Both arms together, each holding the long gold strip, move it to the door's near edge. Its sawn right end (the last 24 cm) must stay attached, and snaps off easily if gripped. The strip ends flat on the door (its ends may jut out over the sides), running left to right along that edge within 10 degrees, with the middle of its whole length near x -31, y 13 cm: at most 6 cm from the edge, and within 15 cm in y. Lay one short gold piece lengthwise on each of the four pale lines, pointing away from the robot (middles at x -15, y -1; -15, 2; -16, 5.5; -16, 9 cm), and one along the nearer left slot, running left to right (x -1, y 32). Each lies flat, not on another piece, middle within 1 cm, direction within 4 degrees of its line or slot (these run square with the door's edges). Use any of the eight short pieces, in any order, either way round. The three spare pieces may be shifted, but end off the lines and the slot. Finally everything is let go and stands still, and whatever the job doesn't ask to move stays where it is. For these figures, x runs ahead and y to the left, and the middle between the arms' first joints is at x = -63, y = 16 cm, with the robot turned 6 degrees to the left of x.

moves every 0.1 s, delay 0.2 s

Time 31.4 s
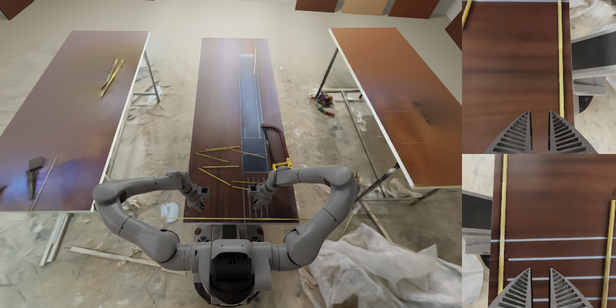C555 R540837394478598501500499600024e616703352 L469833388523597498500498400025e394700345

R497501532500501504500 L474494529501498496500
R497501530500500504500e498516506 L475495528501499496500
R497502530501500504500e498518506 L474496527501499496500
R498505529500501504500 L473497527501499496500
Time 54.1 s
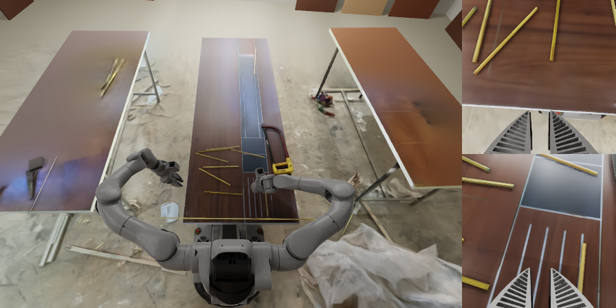C555 R546837425491592538597499524024e620729349 L436829424541591502506499400025e394706348

R465497513499487499500
R477499507500491499500
R476499506500491499500
R470499509499488500500
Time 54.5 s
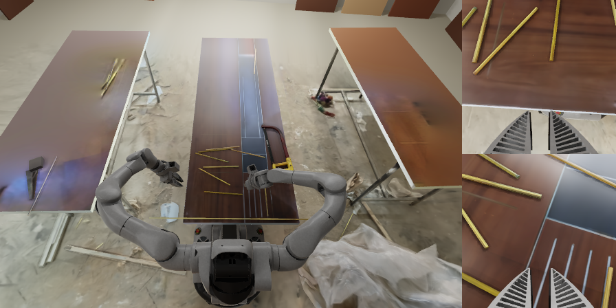C555 R534836429486592537593499536024e614727356 L436829424541591502506499400025e394706348

R464499511499486500500
R478501506500491499500
R477502505500491499500
R471502508499489499500
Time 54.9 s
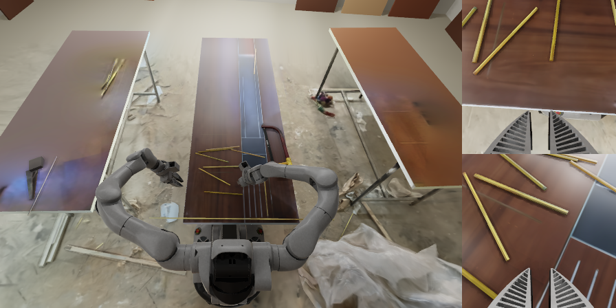C555 R523835434481592534587500549024e607726363 L436829424541591502506499400025e394706348

R465501511499487499500
R477501506499491499500e481507510
R477502505499491499500e481509509
R474506505499489499500
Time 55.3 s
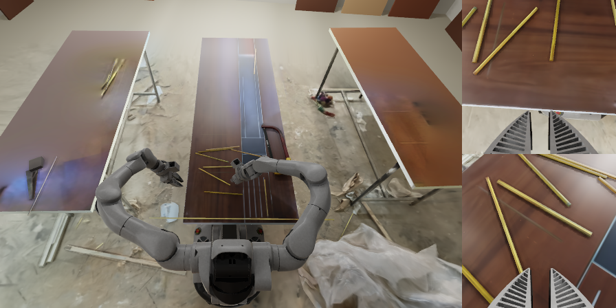C555 R511835438476592532579499561024e598726368 L436829424541591502506499400025e394706348

R466504508499488499500
R477503504499492499500
R477503505500491499500
R473503507499489499500
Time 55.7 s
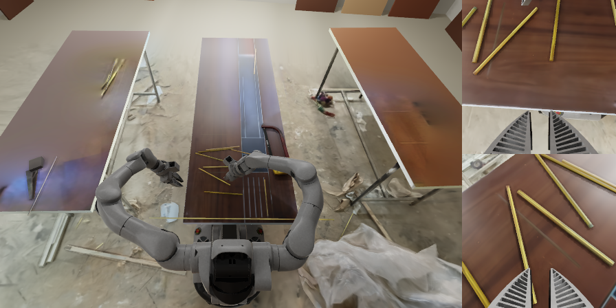C555 R500836442473592528570499571024e588729372 L436829424541591502506499400025e394706348

R470503508499489499500
R477503505499492499500e474509504
R482505503499493499500e479510502
R486507500499494499500
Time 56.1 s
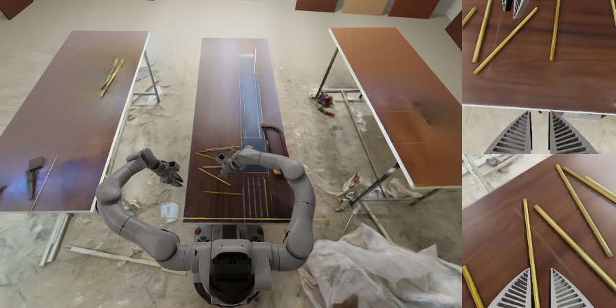C555 R488835446469592525560499580024e578729375 L436829424541591502506499400025e394706348

R488505501499495499500
R491504501499496499500
R494504501500497499500
R496504499
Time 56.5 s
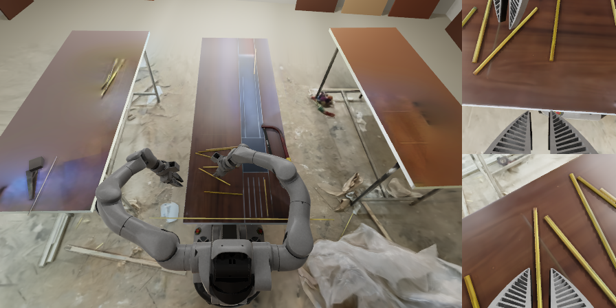C555 R482836447467592522554499584024e570732376 L436829424541591502506499400025e394706348

R497504500499498499500
R497504501
R497504501500498499500
R497505499
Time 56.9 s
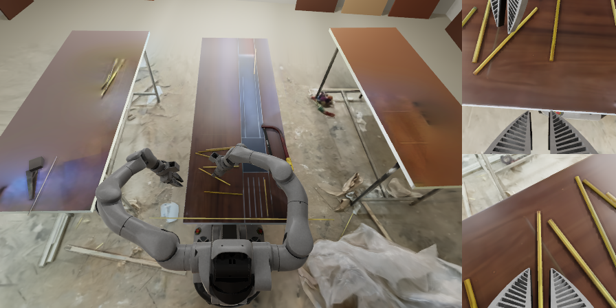C555 R479837448467592521551499586024e567733376 L436829424541591502506499400025e394706348

R496504500500498500500
R497503500
R498501501
hold
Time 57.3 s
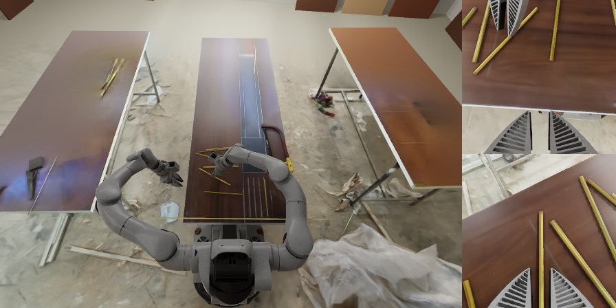C555 R478839447467592520549499587024e565733376 L436829424541591502506499400025e394706348

hold
hold
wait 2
Re496485502
Re492471503
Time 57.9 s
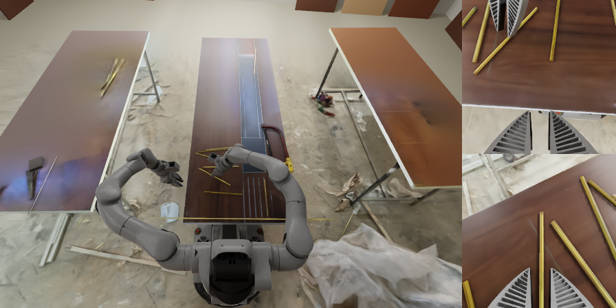C555 R478839448467592520549499587024e564733376 L436829424541591502506499400025e394706348

R495490506e487463503
R497492506e484464501
R495491507
R492487510
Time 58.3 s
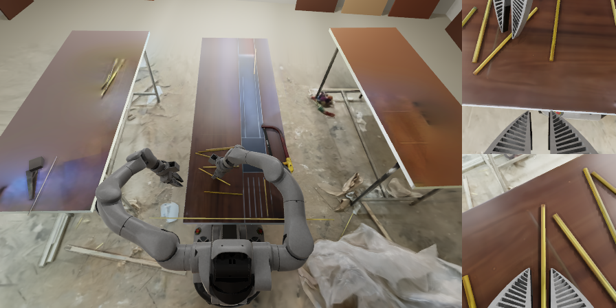C555 R480842446468593518549500587024e562726376 L436829424541591502506499400025e394706348

R498492508
R500496505
R501498504
R502500502
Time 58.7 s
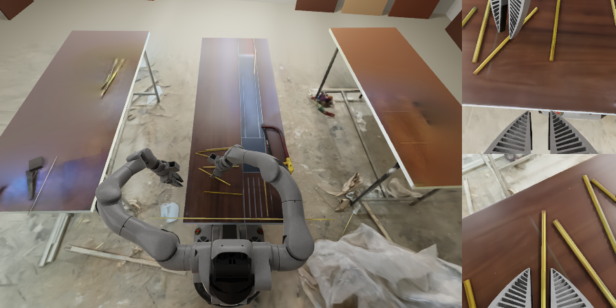C555 R478839447467592519548499588024e560722376 L436829424541591502506499400025e394706348

R502500501
hold
hold
hold
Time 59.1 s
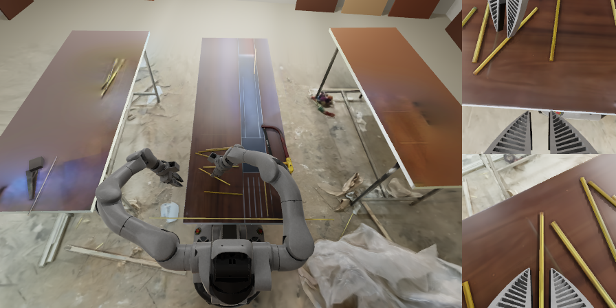C555 R478839448467592520549499587024e560720376 L436829424541591502506499400025e394706348

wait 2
R500503500
R500505500
R500508500
R501509500
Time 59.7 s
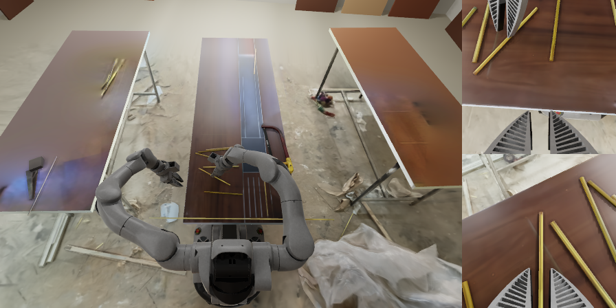C555 R478839448467592520549499587024e560720376 L436829424541591502506499400025e394706348

R501508501
R501507501
R501507501
R501507501
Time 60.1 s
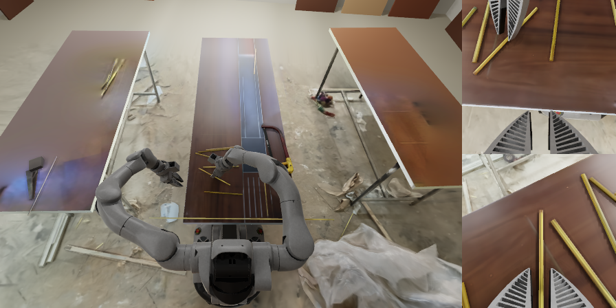C555 R478841448467592520549499587024e559722376 L436829424541591502506499400025e394706348

R501506501
R501506500499500499492
R501505500499500499492
R503505499500500499495
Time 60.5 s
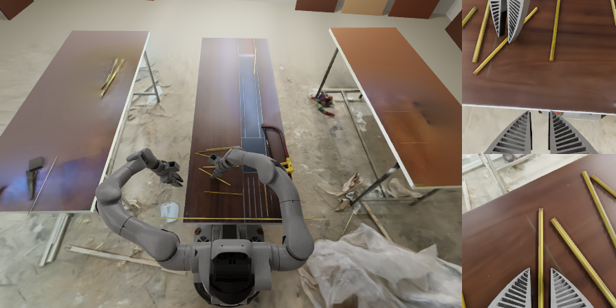C555 R477843448466592520549499587023e559724376 L436829424541591502506499400025e394706348

R506505497
R506504498
R504502501
R503501501
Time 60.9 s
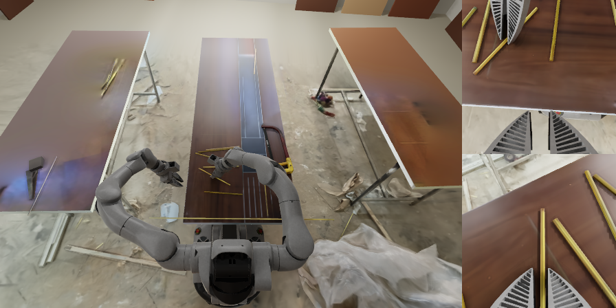C555 R477844448466592519549500587016e558725376 L436829424541591502506499400025e394706348

R503501501
R502501500
R502501500
R502501499
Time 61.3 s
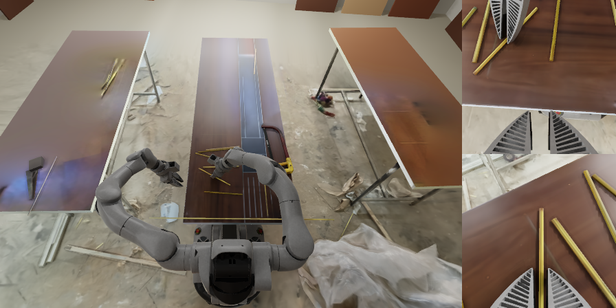C555 R477844448467592520549499587016e558725376 L436829424541591502506499400025e394706348

R501501499
hold
R500501499
R501501499
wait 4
R500501499500500500483
R500501499500500500483
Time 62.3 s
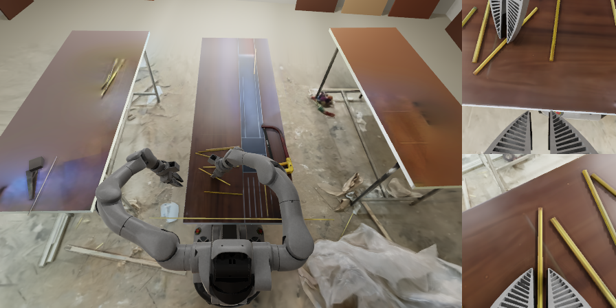C555 R478844449467592520549499587016e558725376 L436829424541591502506499400025e394706348

R500501499500500500495
R500501500500500500495
R500501500500500500495
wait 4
R501494499500501500495
R502488498
R513482493499506500495
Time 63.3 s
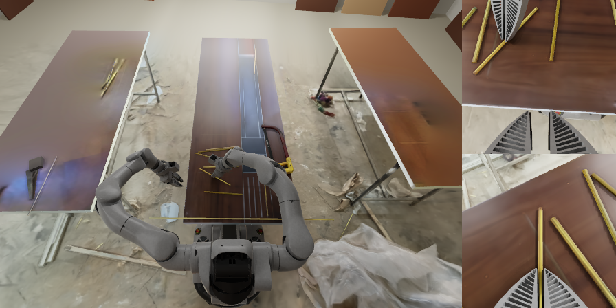C555 R478844448467592520549499587005e559724376 L436829424541591502506499400025e394706348

R523479489500511501495
R531482486500514500495
R529484488501515501495
R523486491501513502495
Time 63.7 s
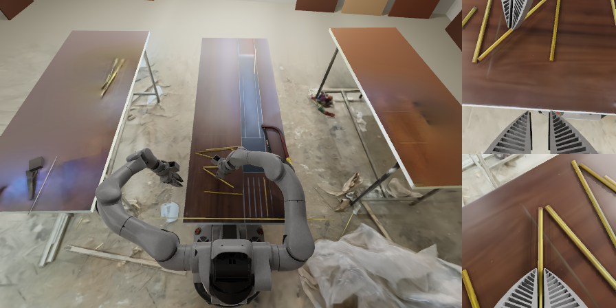C555 R486840444471593522558499582005e566716376 L436829424541591502506499400025e394706348

R523488490501513502495
R525489490502514502495
R523491491502513502495
R525492490501513502495
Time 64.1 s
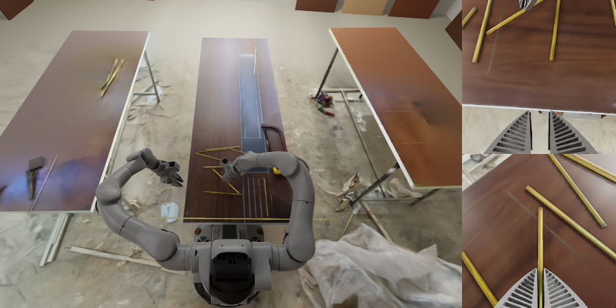C555 R498837438476593527572499569005e578709374 L436829424541591502506499400025e394706348

R528493489501514502495
R525494491501513502495
R525495491501514501495
R528495490502515501495
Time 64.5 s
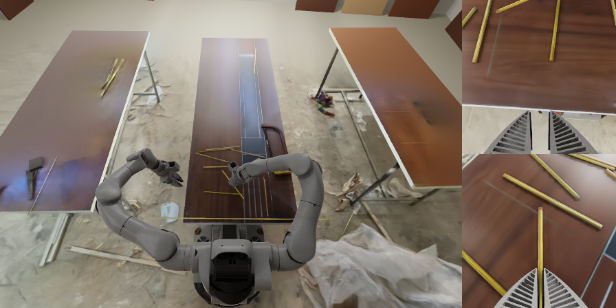C555 R510836432481593531583499556005e588706371 L436829424541591502506499400025e394706348

R526496490502514501495
R526497490501514502495
R529498489501515502495
R527498490501514501495
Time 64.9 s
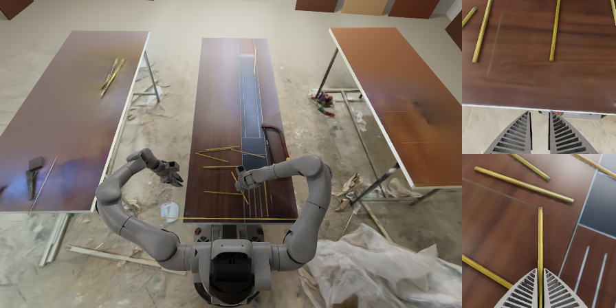C555 R522836426487593534592498540005e597705367 L436829424541591502506499400025e394706348

R526499490501514501495
R528501489501514501495
R526502489501514501495
R514499496501509501495
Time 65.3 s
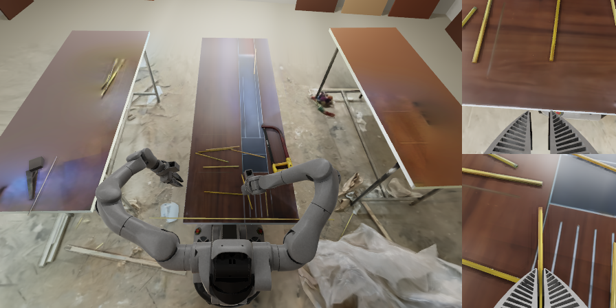C555 R534837420493593536597498523005e604706363 L436829424541591502506499400025e394706348

R511501498501507501495
R514504497501508501495
R514505496501508501495e500496499
R511504497501506501495e497493501
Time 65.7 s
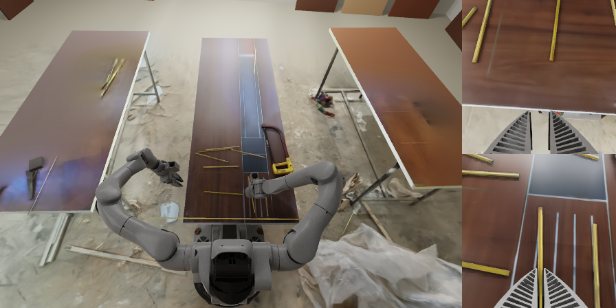C555 R541838416497593537599498511005e608707361 L436829424541591502506499400025e394706348

R505501501502504500495
R503502502502503500495
R503504501
R503504501500502501495
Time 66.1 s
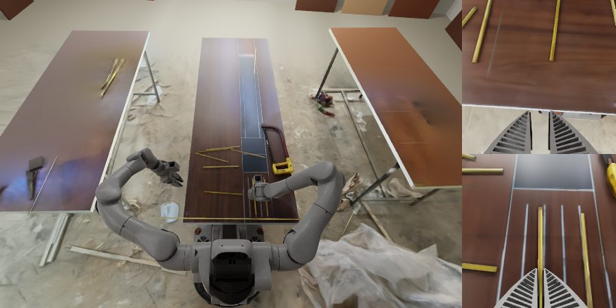C555 R545841414500593537600498505005e608706360 L436829424541591502506499400025e394706348

R502502503
R501502504e495498503
R501503502e494497504
R500501505
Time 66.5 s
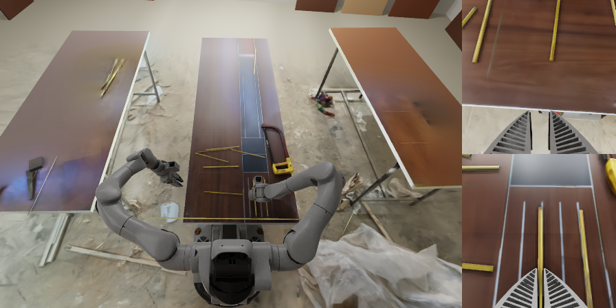C555 R546843413500593537600499504005e608707361 L436829424541591502506499400025e394706348

R500500506
R501500505
R501500504
R501499505
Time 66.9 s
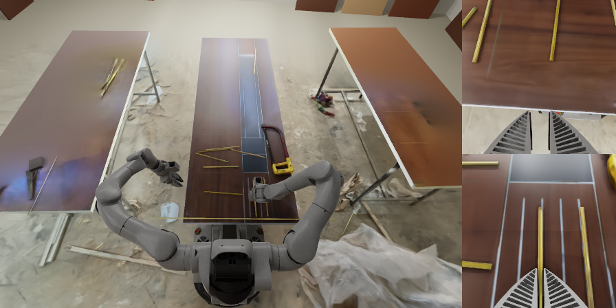C555 R546844413500593537600499504005e607707361 L436829424541591502506499400025e394706348

R501499505
R500499504
R500499503
hold
hold
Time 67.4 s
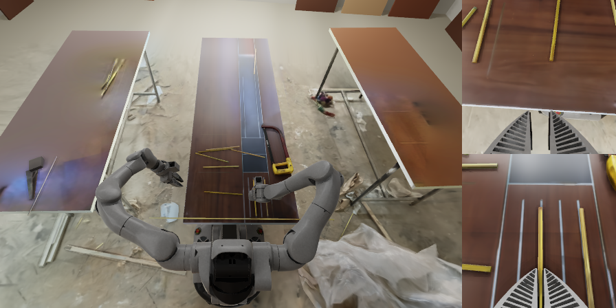C555 R546844414500593537600499503005e607707361 L436829424541591502506499400025e394706348

hold
R500499502501501500495
R500498504
R500500502
hold
R499500500500500499517
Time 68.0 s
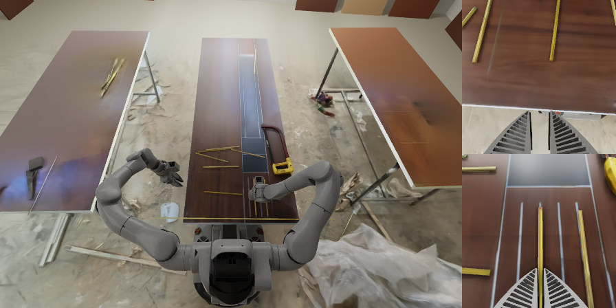C555 R547844415500592538600499502005e606707362 L436829424541591502506499400025e394706348

R499500500500500500517
R499499500500500500514
hold
hold
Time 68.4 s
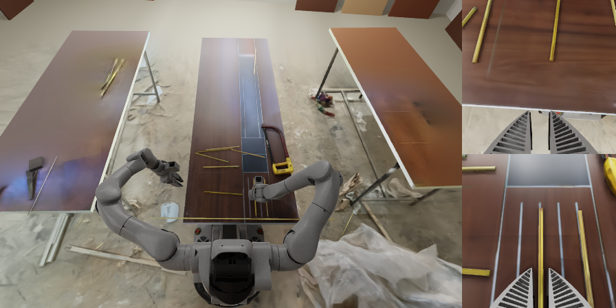C555 R547844415500592538600499502019e606707362 L436829424541591502506499400025e394706348

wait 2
R498494500500499500500
R497488500500498500500
R490487500500492500500
R484489498500487500500
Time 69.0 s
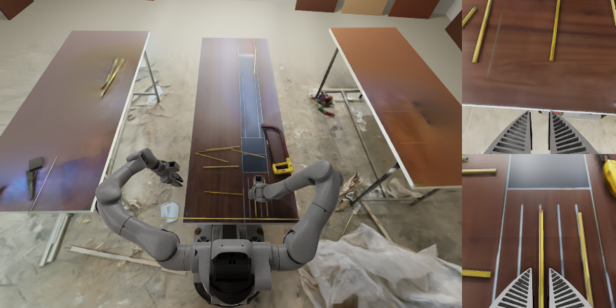C555 R546842416500592539600499502020e606706362 L436829424541591502506499400025e394706348

R479492498499483499506
R477494498499481499506
R475495501500479499500
R475496500500479499500
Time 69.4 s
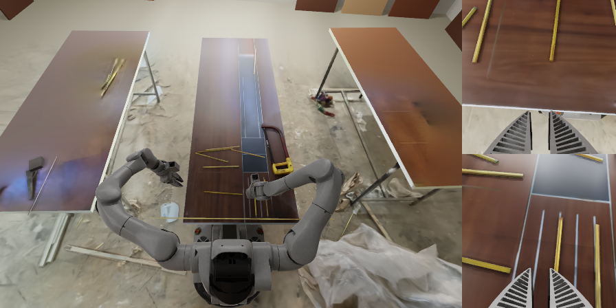C555 R539838416493592538598499520023e605701361 L436829424541591502506499400025e394706348

R477498499499479499500
R477499499499480499500
R477499500499480499500
R476500500499479499500
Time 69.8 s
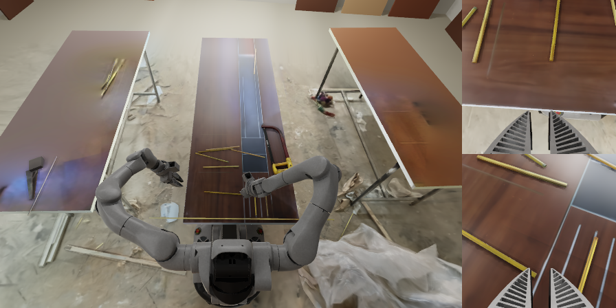C555 R527836417482592535589499546024e601698363 L436829424541591502506499400025e394706348

R478500500500479498500
R478501499500480498500
R478503498499480498500
R478504498499480498500
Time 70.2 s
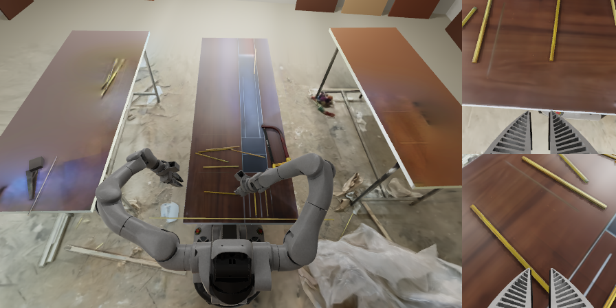C555 R516835418473592529572499569024e595696366 L436829424541591502506499400025e394706348

R479505498499480498500
R479506498499480499500
R479507499499480499500
R479507499499480498500
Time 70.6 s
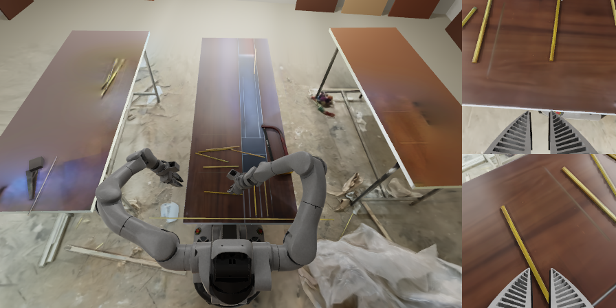C555 R504835418466592521550499587024e588696369 L436829424541591502506499400025e394706348

R481508499500482498500
R484508499500485498500
R487507498499488499500
R492504499500493499500
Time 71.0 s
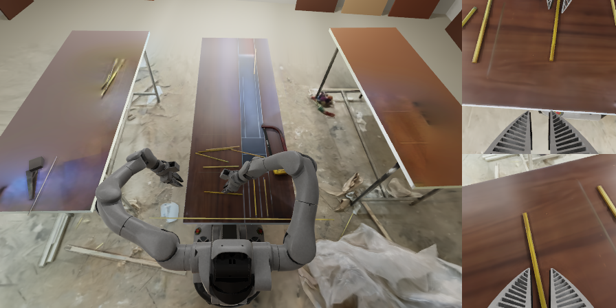C555 R495837418463592511525498597024e580699372 L436829424541591502506499400025e394706348

R493505499500494500500
R491504499500494500500
R491504500500494500500
R493504499500495500500
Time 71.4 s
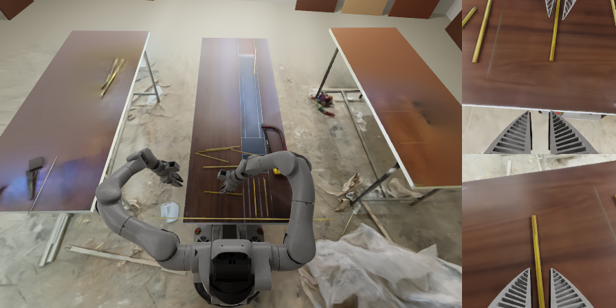C555 R491839418463593507515498599024e576701373 L436829424541591502506499400025e394706348

R495503499500496501500
R496503499
R497505500500498500500
R497506500500497500500
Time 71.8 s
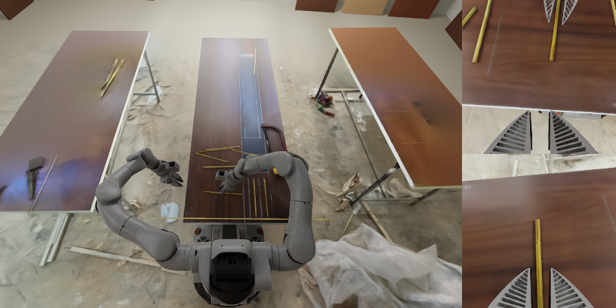C555 R489840418462592505509498600024e574703374 L436829424541591502506499400025e394706348

R497506499499497500500
R499504499
R501502499
R501501499
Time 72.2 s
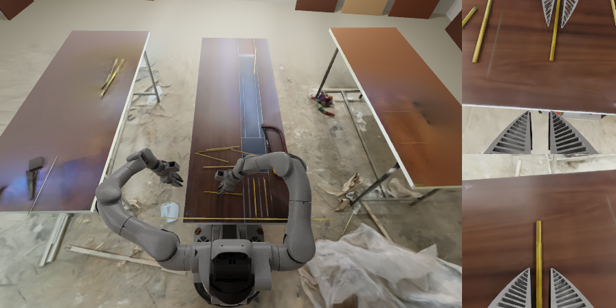C555 R487841418462592504507499600024e573705375 L436829424541591502506499400025e394706348

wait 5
R500503500
R501505499
R501504499
R500503501
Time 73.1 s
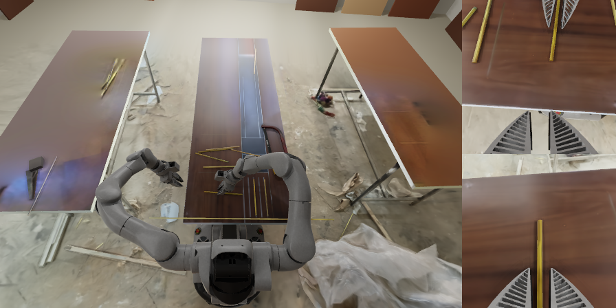C555 R488842417462592503506499600024e573706375 L436829424541591502506499400025e394706348

R500504501
R500504501501500500492
R500504501501500500492
R500502500500500500495
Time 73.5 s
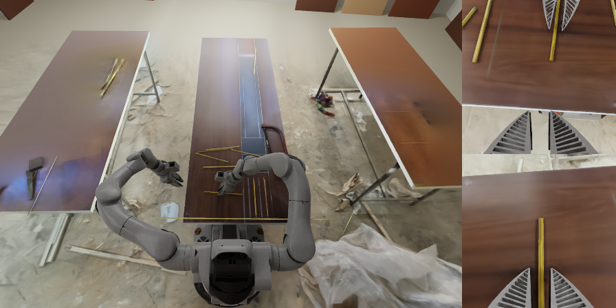C555 R488844417462592503506499600023e573707375 L436829424541591502506499400025e394706348

hold
hold
hold
R500501501500500500483
R500501501500500500483
